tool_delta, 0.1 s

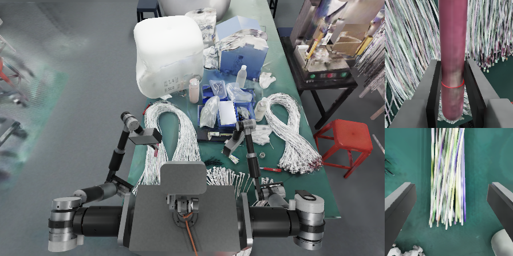R 239 1239 634, 1 100 0, 65 -1 76, 49. L -204 1109 596, 34 94 -5, 93 -34 -12, 15. Camera 1301, 0 84 55, 100 0 0

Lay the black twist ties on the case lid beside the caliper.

R500500500500500500499 L500500500500500500496
